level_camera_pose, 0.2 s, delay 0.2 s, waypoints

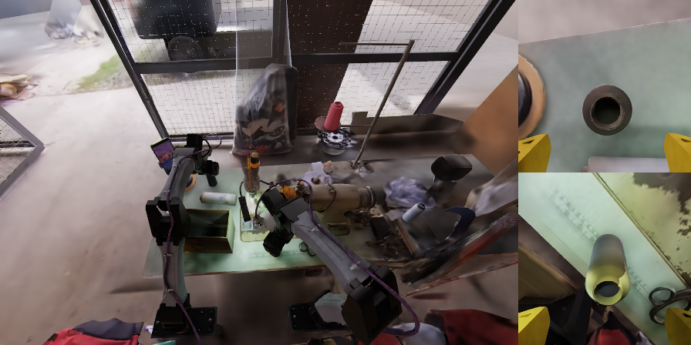R 58 709 276, -10 99 7, 62 0 79, 70. L -257 720 614, 3 89 45, 100 0 -7, 72. Camera 1196, -1 77 64, 100 2 0
R514677319490599507562500579070 L436680403503589545600500493072

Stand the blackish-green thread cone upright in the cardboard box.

R515677319491599507562500578070 L436682405502589545600500494074
